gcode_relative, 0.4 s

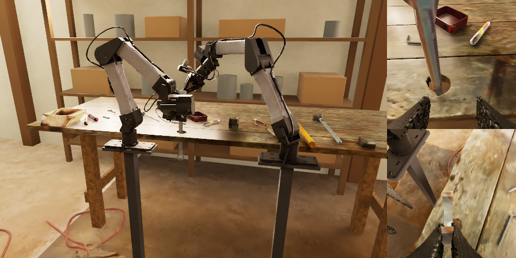R 240 137 196, -28 64 -71, 92 39 0, 9. L 149 131 105, 89 -5 -44, -6 -100 -2, 44. Camera -982 -178 435, 93 21 -32, 22 -98 0

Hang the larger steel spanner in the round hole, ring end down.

T1 G91 G1 X0.4 Y2.6 Z-70.8 A-0.2 B0.5 C12.0 S0.0
T2 G91 G1 X0.0 Y0.0 Z0.0 A0.0 B0.0 C0.0 S45.5
